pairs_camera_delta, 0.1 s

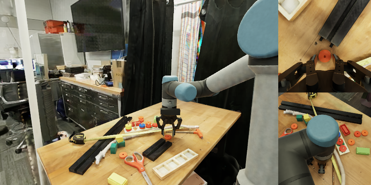R 156 216 772, 1 98 21, -99 -2 13, 42. Camera 437, -2 -97 -25

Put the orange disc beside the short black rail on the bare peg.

position x=+0 y=+10 z=+3 rotation rx=-0.3 ry=+0.0 rz=-0.1
